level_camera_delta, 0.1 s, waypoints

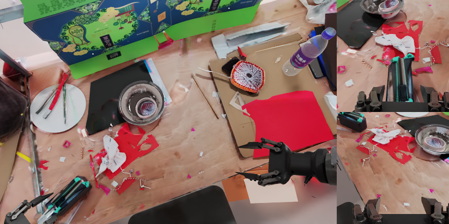R 193 580 57, -67 73 13, 20 1 98, 68. L -327 686 -57, 54 64 54, 71 -1 -70, 61. Camera 772, 0 95 31, 100 0 0

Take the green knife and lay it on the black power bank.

R500500499500500500501 L493472504501500501502
